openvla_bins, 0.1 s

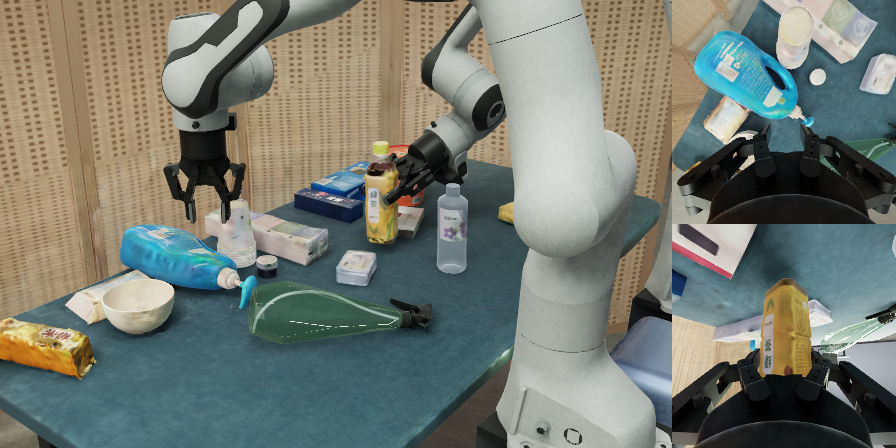R 84 -61 1532, -77 60 -21, 47 32 -82, 67. L -218 -19 1331, 0 92 39, 100 1 -3, 45. Camera 654, 0 -92 -38

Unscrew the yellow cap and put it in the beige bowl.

128 132 130 128 128 127 82 146 119 138 128 135 131 143
